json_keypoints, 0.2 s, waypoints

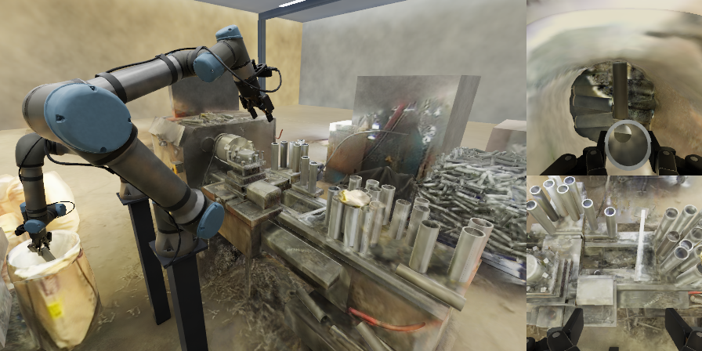R 370 -334 1352, 49 2 -87, 1 -100 -1, 88. L -472 670 552, -6 5 -100, 64 77 1, 45. Camera -240 -1058 1496, 60 71 -37, 76 -64 0
{"right": {"points": [310.4, -336.6, 1455.9, 369.2, -280.7, 1352.4, 370.4, -388.3, 1350.9]}, "left": {"points": [-465.3, 663.1, 671.3, -451.1, 694.8, 551.9, -492.7, 644.7, 551.4]}}

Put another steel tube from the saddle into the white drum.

{"left": {"points": [-461.0, 659.0, 657.4, -459.7, 674.9, 537.8, -475.4, 655.7, 537.7]}}
